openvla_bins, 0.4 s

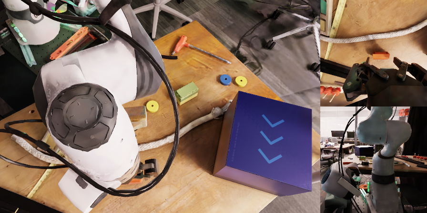R -78 167 523, -1 46 89, 100 -6 4, 82. Camera 588, 0 -46 -89

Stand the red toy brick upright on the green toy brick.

129 137 144 128 128 128 255
